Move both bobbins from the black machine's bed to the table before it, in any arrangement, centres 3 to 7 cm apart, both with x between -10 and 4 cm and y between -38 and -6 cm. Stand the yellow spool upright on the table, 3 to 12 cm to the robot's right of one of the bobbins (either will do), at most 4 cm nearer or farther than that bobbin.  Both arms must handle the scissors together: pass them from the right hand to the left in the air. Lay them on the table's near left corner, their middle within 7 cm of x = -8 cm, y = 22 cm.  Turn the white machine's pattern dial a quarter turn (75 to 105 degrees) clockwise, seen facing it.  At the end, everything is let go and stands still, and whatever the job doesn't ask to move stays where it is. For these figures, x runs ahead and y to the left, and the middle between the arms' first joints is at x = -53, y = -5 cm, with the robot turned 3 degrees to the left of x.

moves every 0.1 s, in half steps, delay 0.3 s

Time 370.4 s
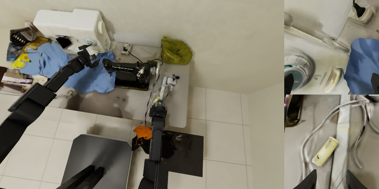C574 R528714293510568573599500487037e520673180 L423688376544542579537572441100e359647277

R476514510
R475516507498496501463
R475514507498496501463
R475514507499496502477
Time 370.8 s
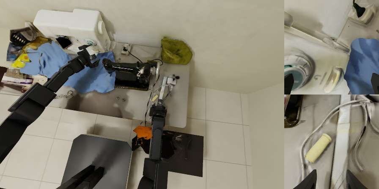C574 R528714294510568573599500486037e520673181 L423688376544542579537572441100e359647277

R479510506
R491506502
hold
hold
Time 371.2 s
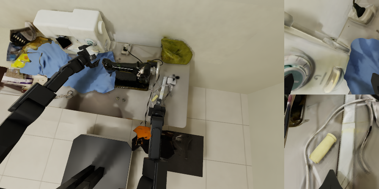C574 R526716295509568573599500488000e519674182 L423688376544542579537572441100e359647277

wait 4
R503498503489506509514
R506496508480514519509
R508486517482520524515
R506490516481520523506
R507494512478520525513
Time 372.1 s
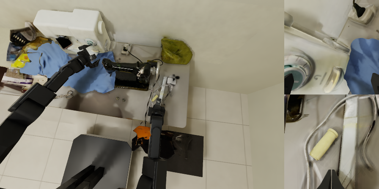C574 R526717294508573568599503485005e519674184 L423688376544542579537572441100e359647277

R506492514480520525509
R504494516480520525514
R502500515477520527509
R500504521477520527507
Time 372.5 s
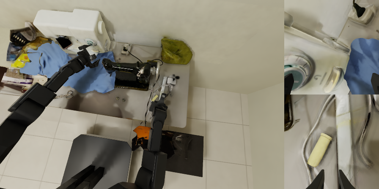C574 R527715296504584554594515470020e518673193 L423688376544542579537572441100e359647277

R501506525478520525500
R499510525479520523500
R498512522481516522500
R497512518484512518500
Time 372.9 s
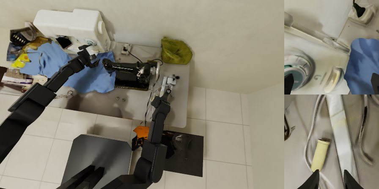C574 R528714300496591540586523454031e516671203 L423688376544542579537572441100e359647277

R500510508491508510500
R498510506493508508500e504476522
R498510508490508512500e503472526
R510504507487510509500
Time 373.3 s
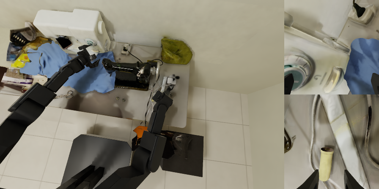C574 R528715304489595530578527444032e514668214 L423688376544542579537572441100e359647277

R514500510488514511500
R497508510491508510500
R493510504494504505500
R499508498
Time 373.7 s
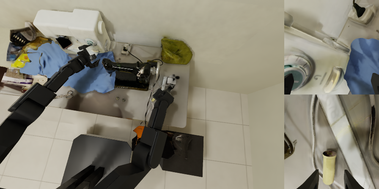C574 R528716306483595525572529437032e513663219 L423688376544542579537572441100e359647277

R503504497e504492499
R501504496e504492499
R506500495
R509496497
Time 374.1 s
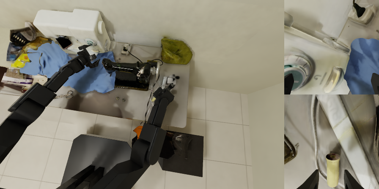C574 R527717307481595523570529435032e512662223 L423688376544542579537572441100e359647277

R509496498
R509496498
R507496498
R505496497
hold
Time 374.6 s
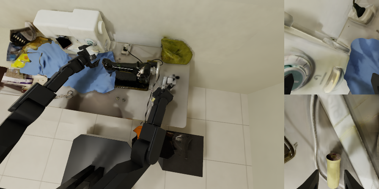C574 R526717307481596522570529435032e512661223 L423688376544542579537572441100e359647277

hold
hold
hold
R495510503
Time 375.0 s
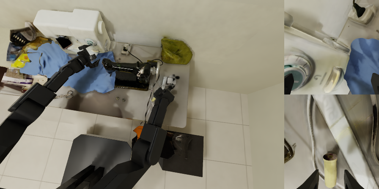C574 R528717307481596522570529434032e513661222 L423688376544542579537572441100e359647277

R493518504
R491518503499498502500
R489522501
R486524504
R481522507
R476522510e493494517
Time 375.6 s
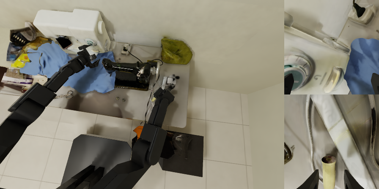C574 R529718307482596523570529435032e513661223 L423688376544542579537572441100e359647277

R476520512e493492517
R488518505496496499500
R493516504
R488514505
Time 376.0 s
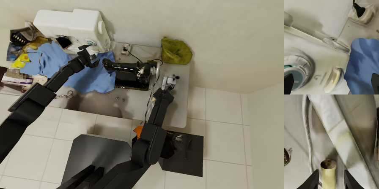C574 R528721308481595524569530435032e512660223 L423688376544542579537572441100e359647277

R481512507
R479510508
R479510508
R481510507
